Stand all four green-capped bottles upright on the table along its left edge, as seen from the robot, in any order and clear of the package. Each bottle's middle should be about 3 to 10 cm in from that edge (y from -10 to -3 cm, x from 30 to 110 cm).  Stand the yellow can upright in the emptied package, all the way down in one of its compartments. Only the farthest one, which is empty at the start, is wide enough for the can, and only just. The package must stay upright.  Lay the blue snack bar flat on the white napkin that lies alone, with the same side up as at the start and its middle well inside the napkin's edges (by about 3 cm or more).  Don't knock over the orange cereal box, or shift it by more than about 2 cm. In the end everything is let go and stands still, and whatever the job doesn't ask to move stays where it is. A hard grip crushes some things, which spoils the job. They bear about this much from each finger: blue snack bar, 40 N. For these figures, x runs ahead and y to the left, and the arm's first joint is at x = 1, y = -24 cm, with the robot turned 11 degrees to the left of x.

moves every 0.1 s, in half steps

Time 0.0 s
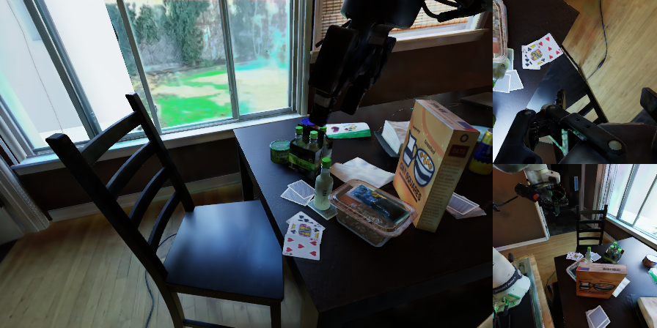C532 R526537327473596503432484428087e628452242

R505510514500506498466
R511520529498514496466
R519534553496524494469
R524546574495534492479
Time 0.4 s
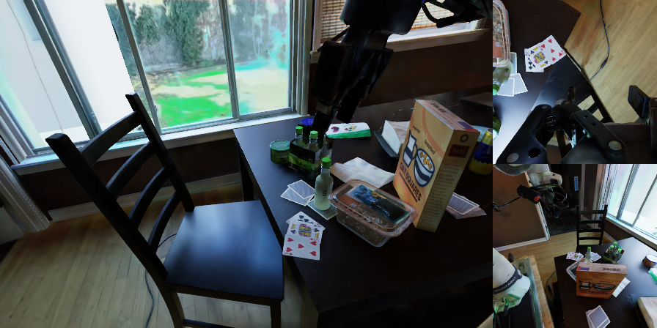C532 R528539330474597503428483433059e626450244

R522544574495532492489
R523548580495534490500
R523548584495534488500
R521542583497534488500
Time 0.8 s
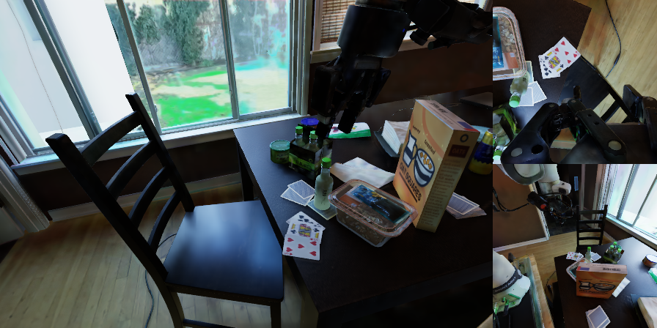C532 R532547339478597504418484446053e618446248

R520544589497536488500
R520544591495536488500
R517542587495534488500
R518544589495534488500
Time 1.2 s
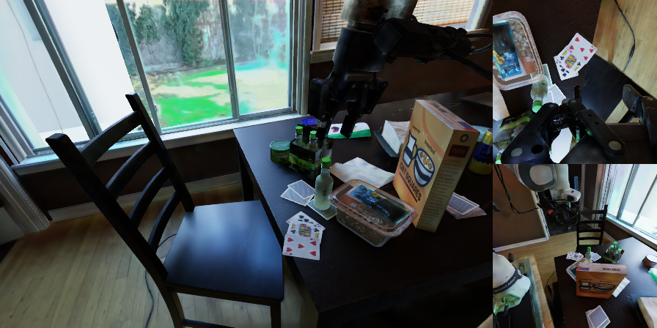C532 R536554350483598504409486461053e609443257

R518548593495536486500
R515546587497534488500
R518548589495536488500
R518550591495536488500
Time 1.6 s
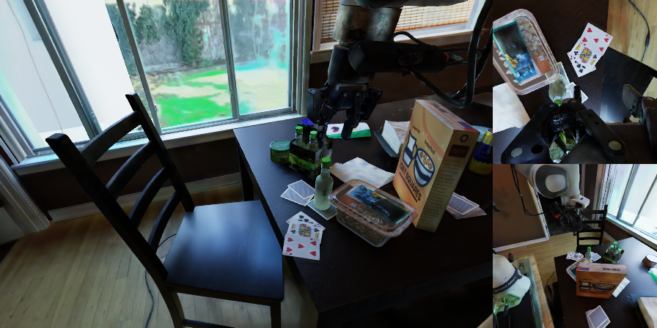C532 R539561360488599504403489478053e602441268

R517546587495534488500
R516548589495534488500
R516550591495534488500
R516548591497532488500
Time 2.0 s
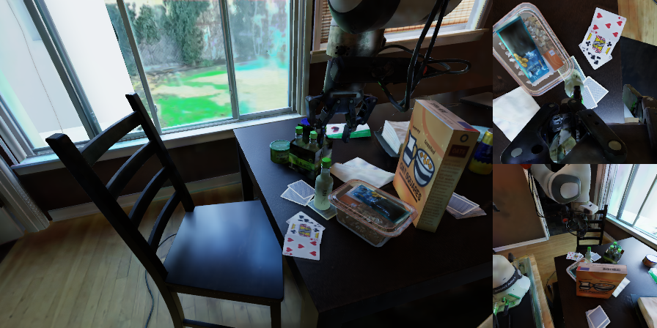C532 R543568371493600502400493495053e595441280

R515550585497530490500
R512546573497526492500
R509540563497524492500
R509534553497520492500
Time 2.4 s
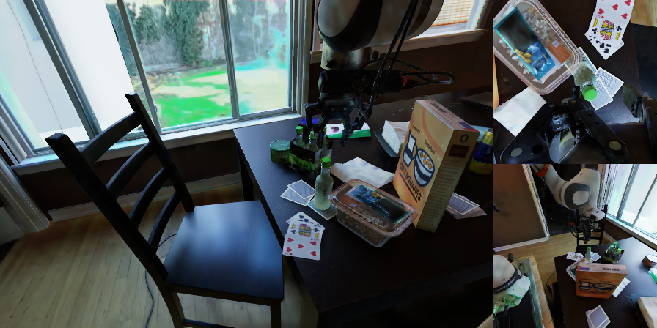C532 R545575379497600500400497507053e591443291

R506526548499518494500
R505516540500512496500
R507514532502510496500
R506512528502508496500
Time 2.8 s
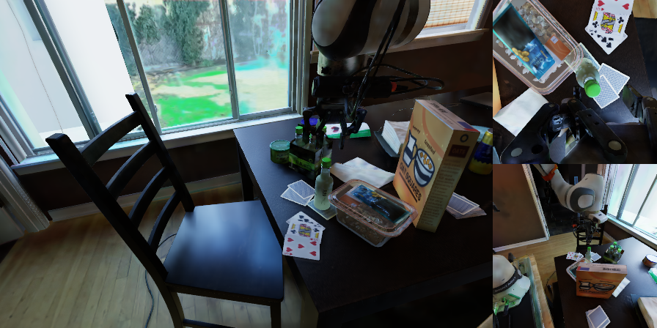C532 R545578383498600499401498513053e590444296

R508514525502506496500
R506516524502506496500
R508518525502506496500
R506514524502506496500
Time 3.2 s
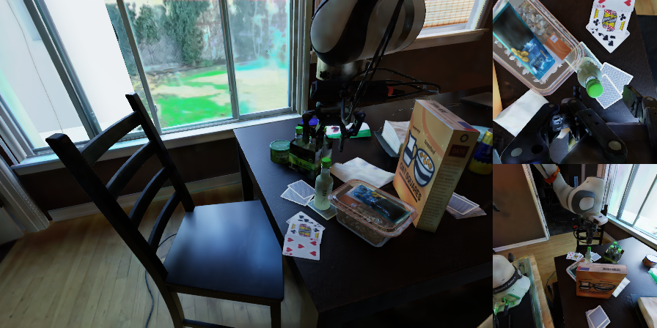C532 R546580383499600499401499515053e589445298

R506508522
R506502520
R506498518
R506496518
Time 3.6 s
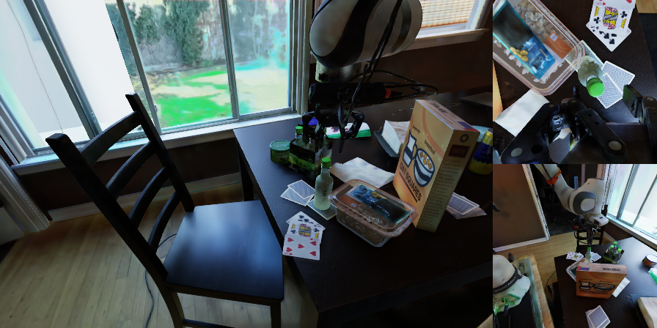C532 R546581385500600499401500517053e588446300

R505498514
R503500510
R502502504
hold
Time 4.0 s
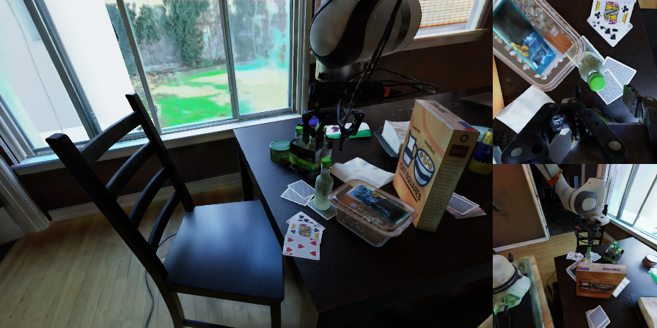C532 R546581386500600500402500517053e588446300

hold
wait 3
R500514500
R500528500
R500542500
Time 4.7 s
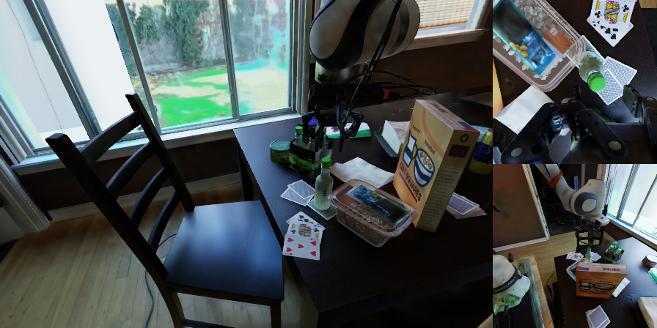C532 R546583386500600500401500517053e588446302

R500546498
R502544498
R502536498
R502522498
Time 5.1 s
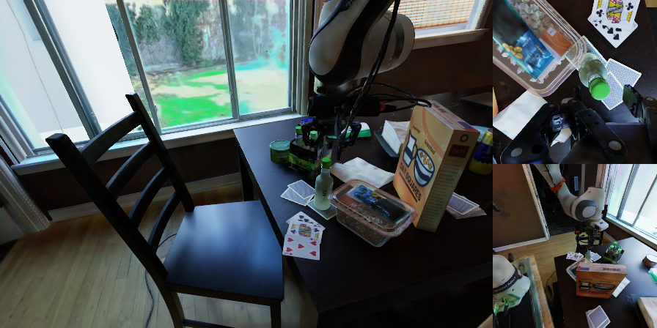C532 R546589387500600499401500517053e586448306

R502518498
R502516498
R502518498
R502520496
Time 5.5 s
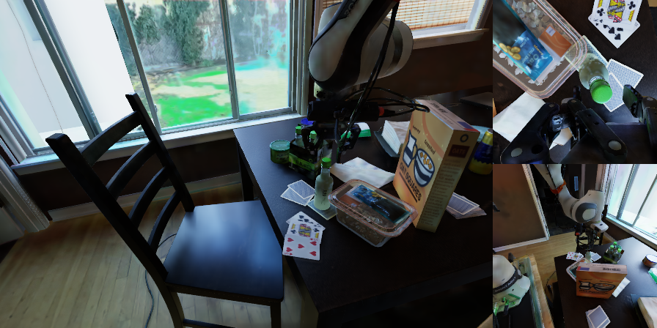C532 R546591387500600499401500517053e586449307

R502518496
R502514496
R502508496
R502504496
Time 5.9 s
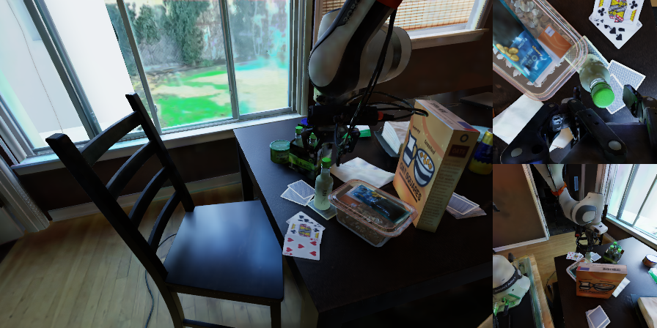C532 R546593387500600499401500517053e585450308

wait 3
R500500496
R500500496
R500500496
R500500496
R500500496
hold
hold
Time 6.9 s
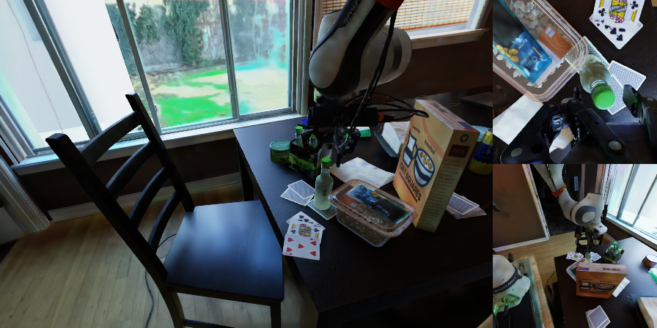C532 R546593386500600499401500517053e585450308

hold
hold
hold
R500496500500500500460
R500496500500500500460
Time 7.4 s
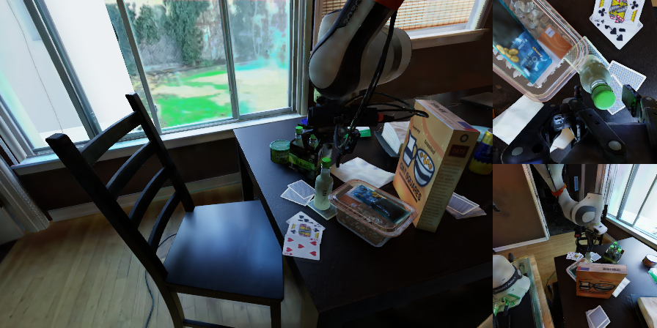C532 R546594386500600499401500517046e585450308

R500496500500500500460
R500496500500500500460
R500496500500500500469
R500496500500500500474
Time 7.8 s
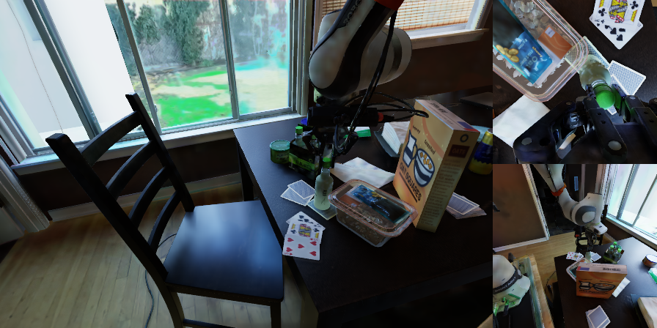C532 R546593386500600500401500517025e585450308

R500496500500500500474
R500496500500500500474
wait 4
R500484498
R500470498
R488446497500502500490
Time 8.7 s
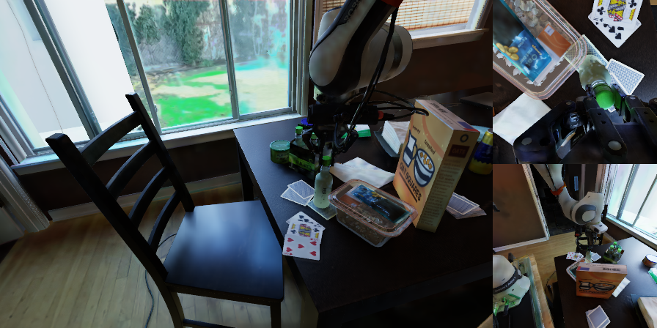C532 R546592387500600500401500517025e585449307

R475428494500504500490
R447438492498512500490
R421454493498520500490
R411474494496522500490
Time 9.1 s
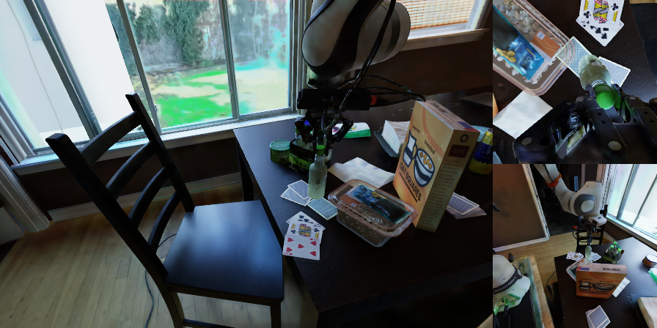C532 R540583386500600502403500523025e586447302

R401496494496526500490
R402510498496526500490
R406518504496526500490
R424538508494522499490
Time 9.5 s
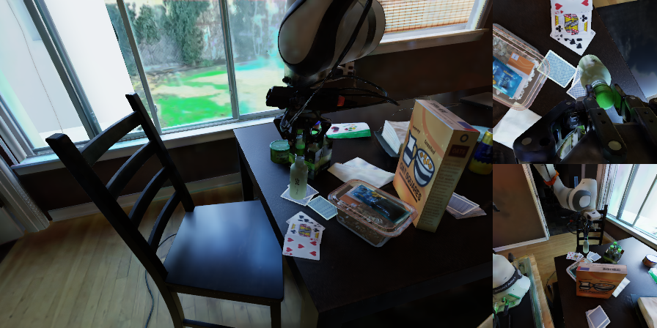C532 R527581384499600503406498535025e582448302

R445550511494520499490
R461556513494518499490
R471552514496514498490
R477546516498510498490
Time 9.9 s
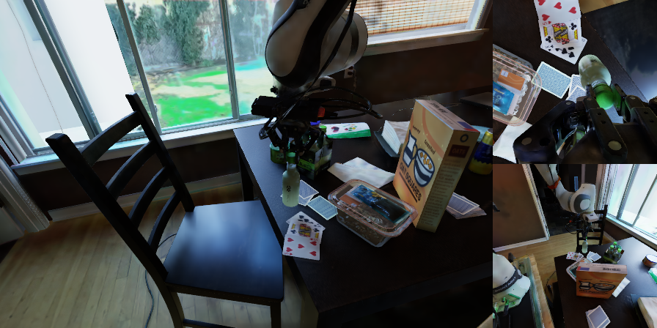C532 R522586383500600500410500543025e579450306

R481540516500508500490
R483538515500506500490
R485534515
R487534517
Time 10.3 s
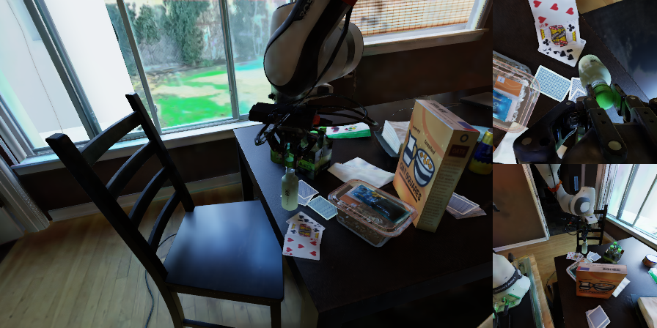C532 R522589383500600500411500546025e577452308

R487534517
R487532517
R487528517
R487524517
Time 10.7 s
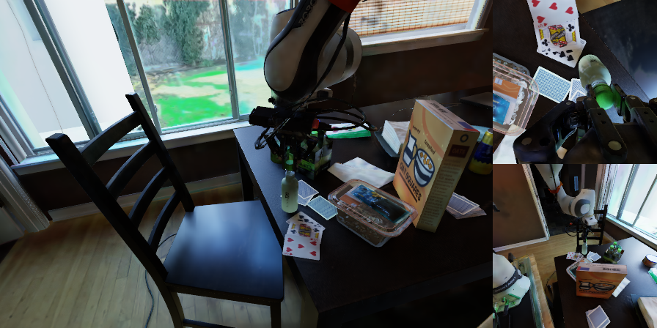C532 R522591383500600500411500546025e577453309

R487520515
R487518515
R489516513
R493512511
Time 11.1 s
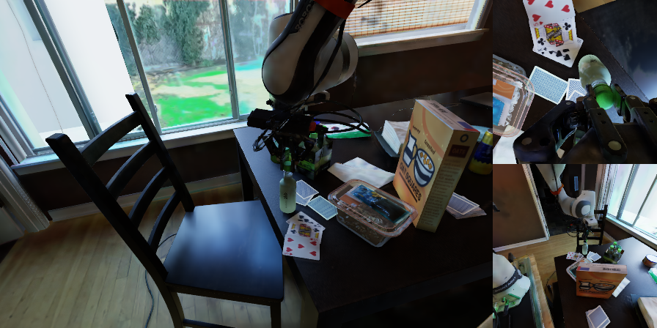C532 R520593385500600500411500546025e576454311

R497506506500500500528
R500502502500500500528
R502500498498500500528
R504502496498500500520
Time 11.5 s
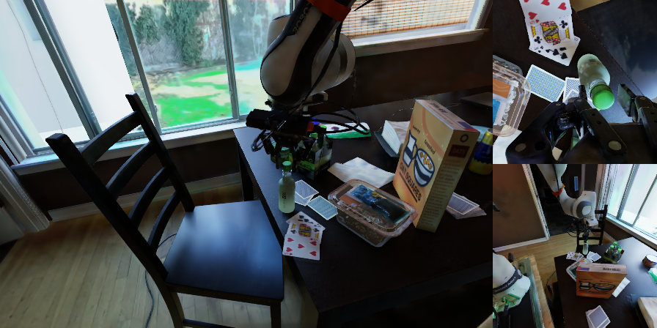C532 R520594386500600501411500546047e575455312

R504502496498500500511
R503502494
R504502496
R504502496
R504500496
R502500496
R502498496
R502498496
R502498496
R502498496
R502498496
R502498496
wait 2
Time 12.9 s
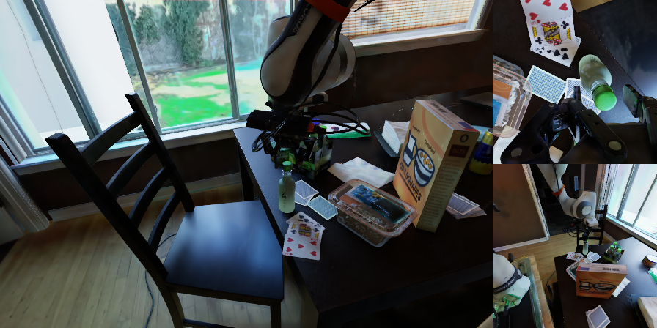C532 R520594385500600500412500547053e575455312

hold
hold
R500480498
R500462498
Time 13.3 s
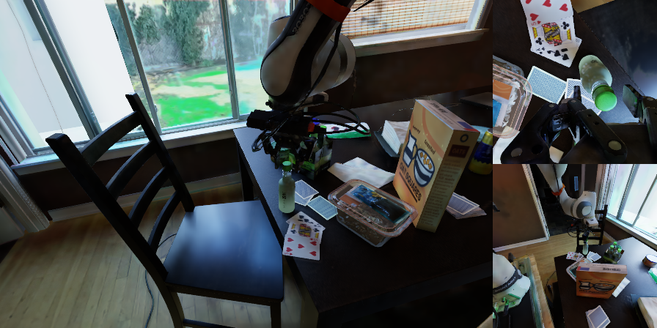C532 R520594385500600499412500547053e575454311

R502426504
R503394512
R509398539502506500493
R517416563502510500493
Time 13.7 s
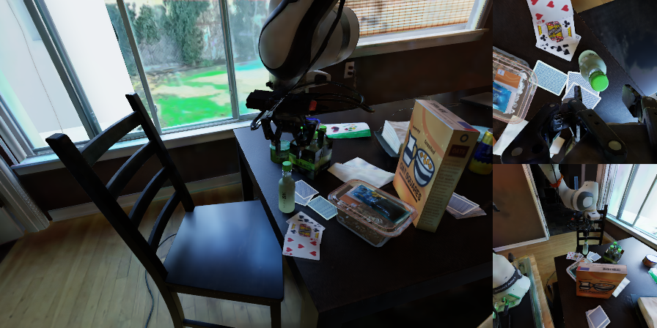C532 R521582387500600500412500547049e578451308

R523444580502514500495
R526474594500516500500
R525494602500516500500
R521506609500516500500
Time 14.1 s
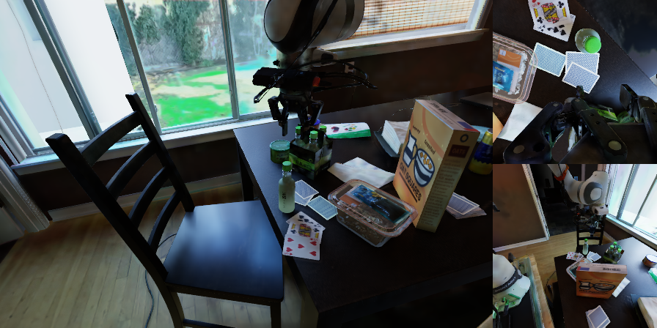C532 R526575398499600501416499554047e580451309

R509514584498510498500
R507516586498510498500
R506514592498512498500
R511510605500514500500
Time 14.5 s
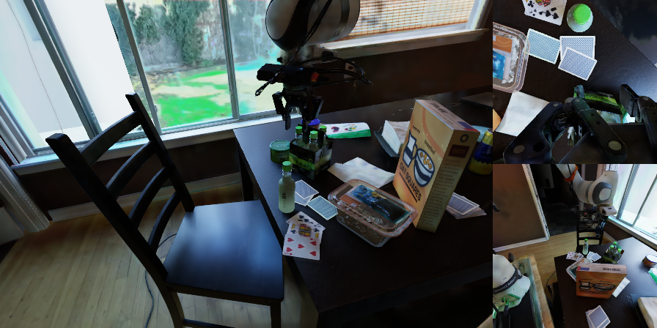C532 R529575409500600500419500559047e579455315

R507510588500512500500
R512512591500512498500
R512514593500512498500
R513512603500512498500
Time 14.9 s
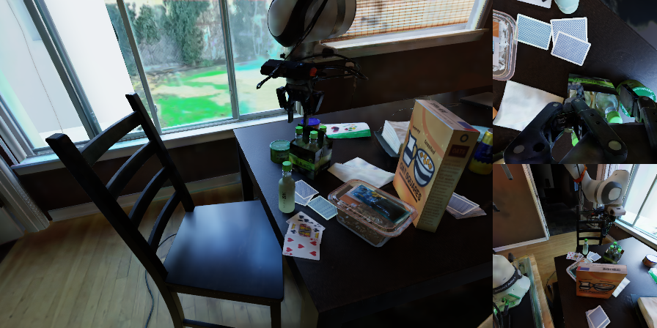C532 R533575420499600500423500563047e578459320

R509512588500510498500
R509518584500510498500
R506520574500510498500
R504522570500510498500
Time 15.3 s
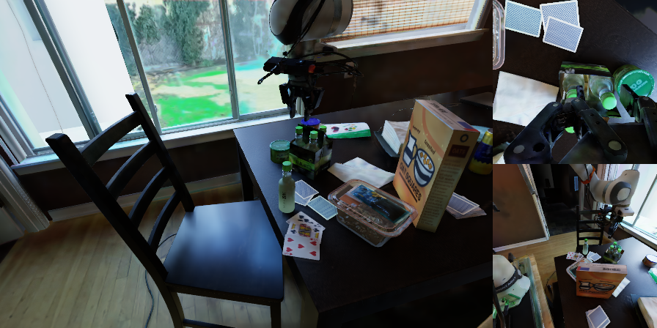C532 R535576429499600500426500567047e577464326

R503520564500508498500
R503518558500508498500
R500516548502506498500
R499520540502506498500
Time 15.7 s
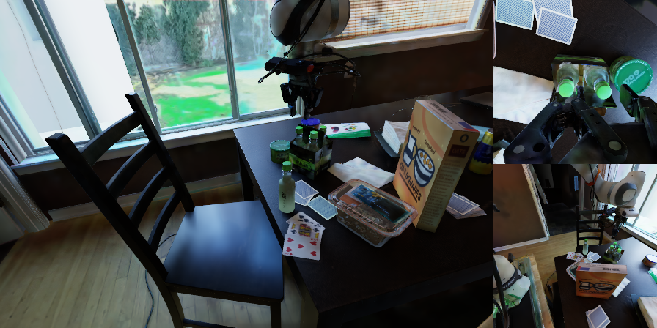C532 R537577434499600500427500569047e577468330

R499522534502506498500
R499524532500506498500
R501526532500506498500
R501526532500506498500
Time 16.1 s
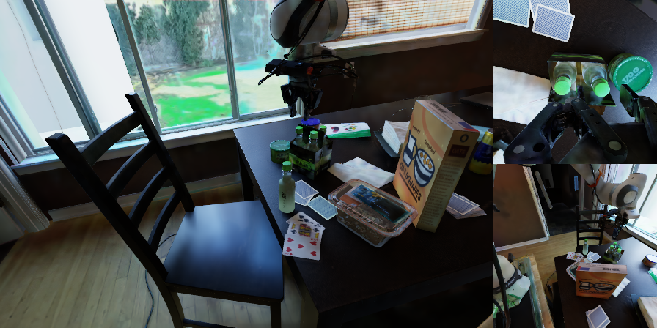C532 R537579437499600499428500570047e577470331

R500522528502506498500
R498518524
R496514520
R496510518
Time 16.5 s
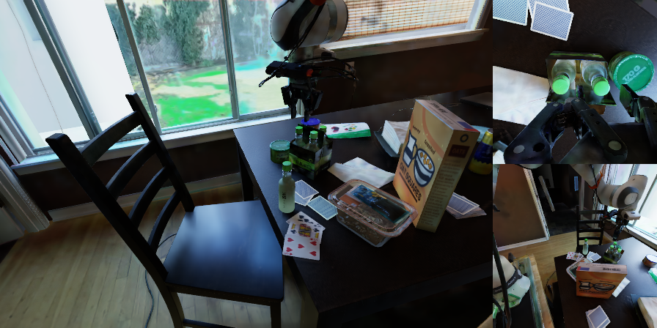C532 R537580437499600499428500570047e576471333

R496510518
R496510518
R495510516
R497510510
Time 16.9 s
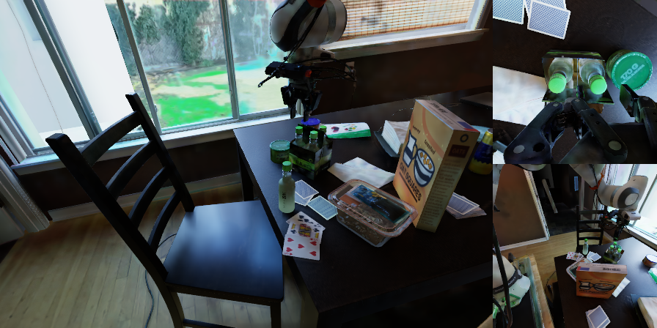C532 R537581439499600500429500571047e576472333

R499506506
hold
hold
R500496498
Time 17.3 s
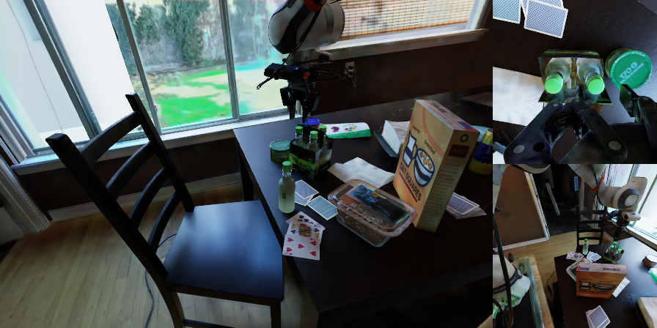C532 R537582440500600500430500571047e575474334

R502496498
R504498496
R504498496
R504498496
R504498496
R502498496
R502498496
R506512497498502500500
R508524501498504500500
R508536501
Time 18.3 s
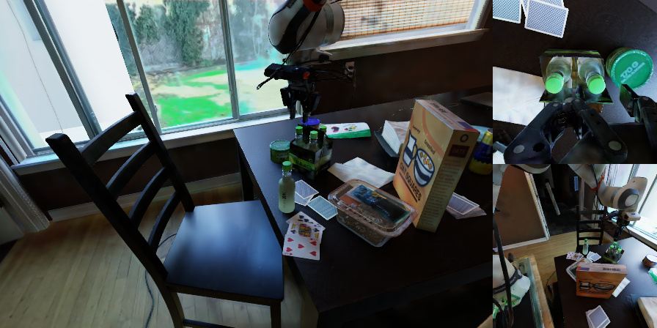C532 R537582440500600500430500572047e575474334

R504544502
R500546504
R499540506
R497530510
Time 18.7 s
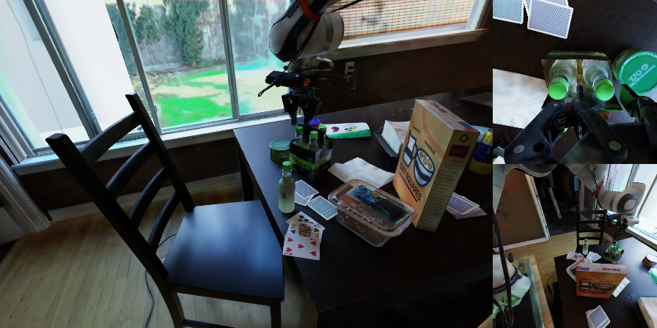C532 R538587439501600498431503572047e575476335

R495524512504502504500
R495524512504502504500
R495526512504502504500
R495530512504502504500
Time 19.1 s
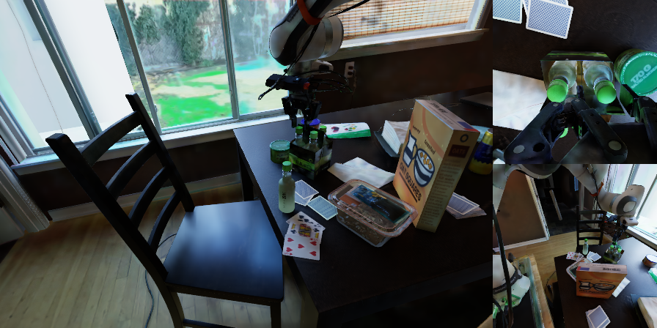C532 R538589439502600498431503572047e574477336

R495526512504502504500
R495520512504502504500
R495514510504502504500
R493510513504502504500
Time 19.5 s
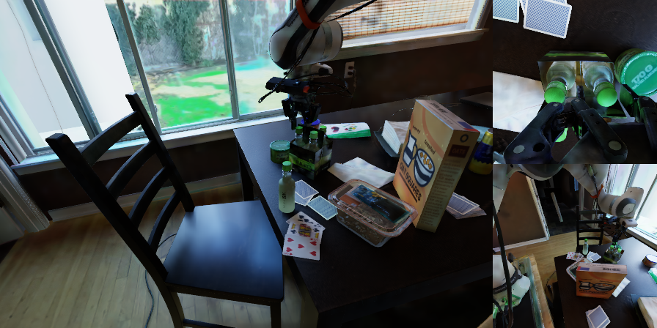C532 R538591439501600499431502573047e574478337

R495508508
R496506504
R498504502
hold
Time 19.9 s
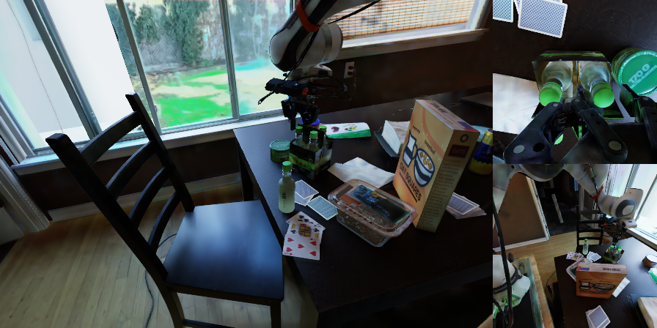C532 R538592440500600500432500573047e574478337

hold
hold
hold
R500500500500498500460
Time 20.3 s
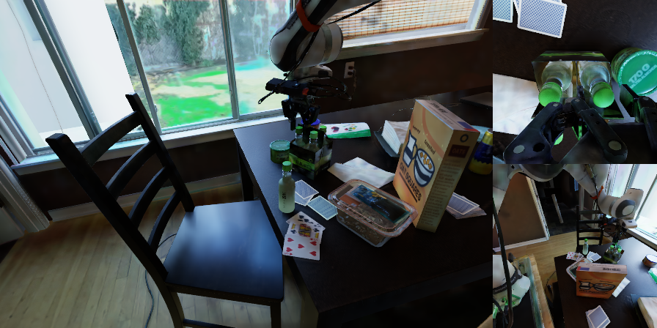C532 R538592440500600500432500573046e574478337

R500500500500498500460
R500500498500498500460
R500500498500498500465
R500500498500498500474
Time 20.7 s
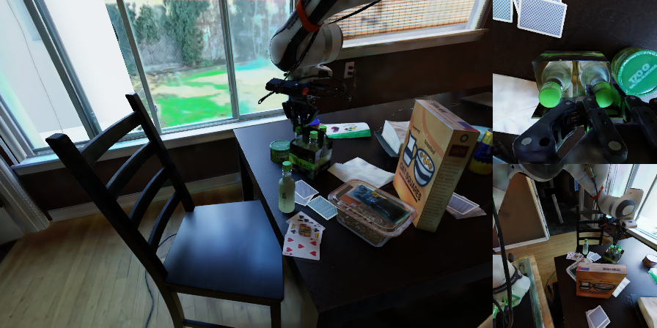C532 R538592440500600500432500573026e574478337

R500500498500498500474
R500500498500498500474
R500500498
hold
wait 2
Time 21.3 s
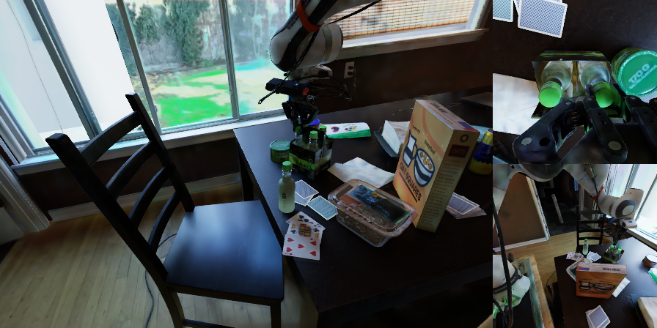C532 R538592440500600500431500573026e574478337

R502484496
R501468492498500498490
R501442492
R501416492
R503392492
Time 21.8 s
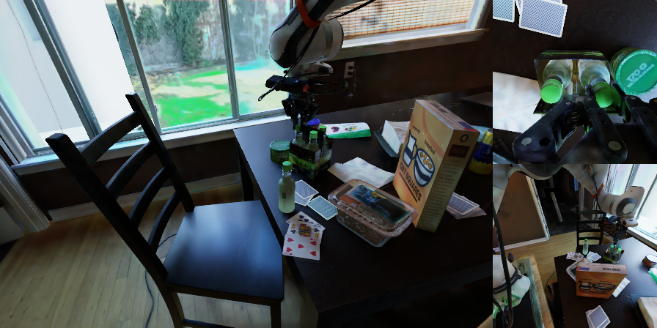C532 R538589441500600500431500573026e574477336

R503380492
R503376492
R503380492
R504380496
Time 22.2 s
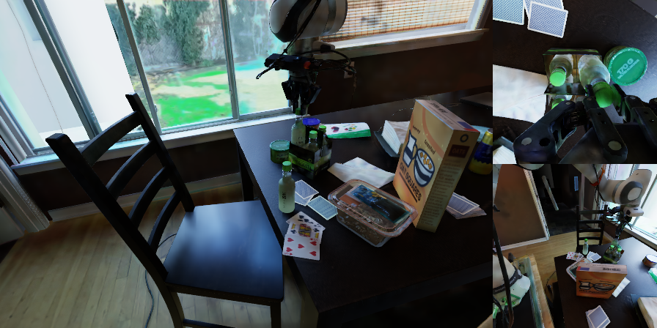C532 R537574440499600500431500573026e576471332

R504380498
R480380504500500498490
R457380510
R431416512
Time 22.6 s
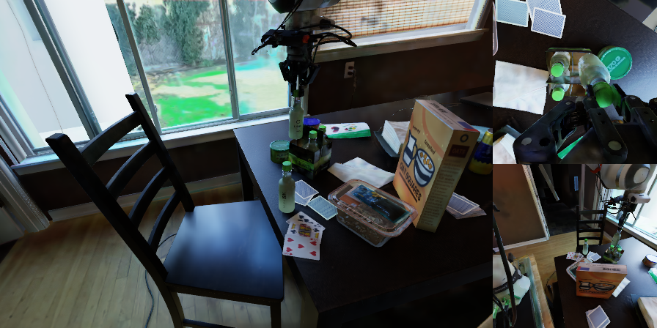C532 R534559441498600500430499572026e576469330

R411454512
R401490514498506496490
R423508517498506496490
R428524522498506496490
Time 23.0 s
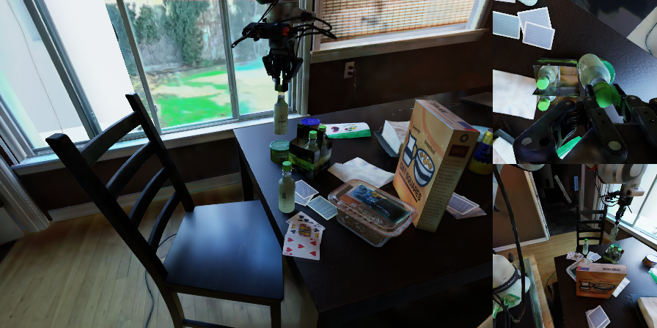C532 R521556441498600500429498571026e571473332

R430532524498508496490
R422534525500508496490
R437522519500508496490
R443534517500506496490
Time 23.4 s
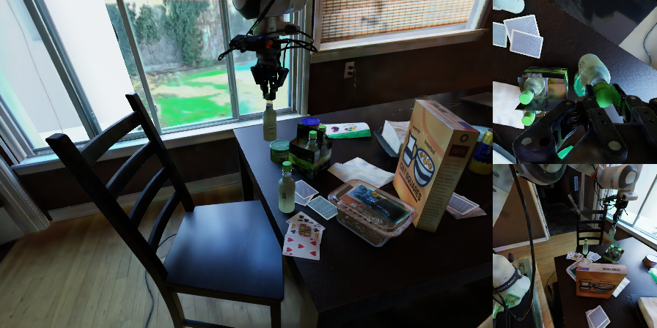C532 R512563443499600500429499571026e567481336

R451546514500506496490
R461548513500506496490
R469564513500508498490
R477574512500508498490
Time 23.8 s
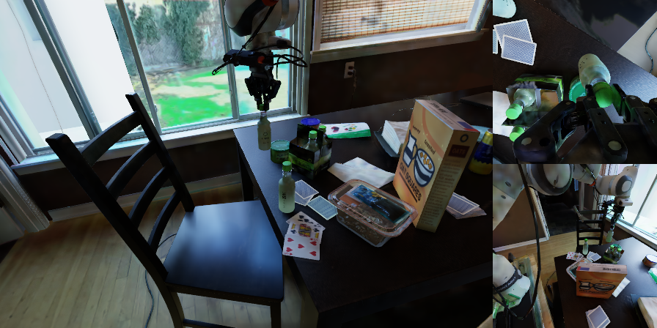C532 R508572443500600499429500571026e564489338

R481566514502508498490
R485564513502506500490
R485554513502506500490
R487544511502506500490
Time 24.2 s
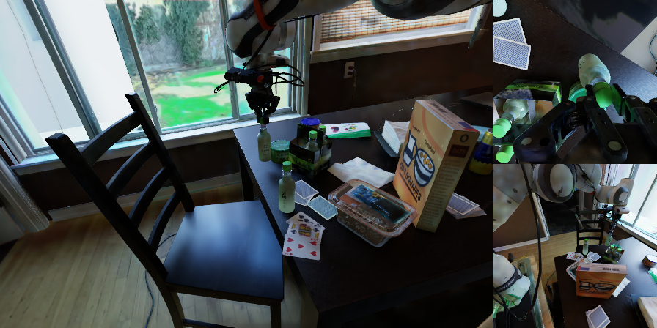C532 R507584444500600499429501571026e562494340

R487534509502506500490
R487526509502506500490
R487518509504506502490
R487512509504506502490
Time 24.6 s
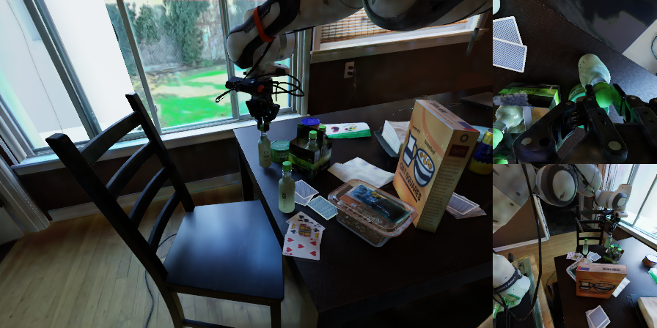C532 R507590444500600499429501571026e562496341

R487510507502506500490
R488506505500506500490
R488506505502506500490
R488506505502506500490
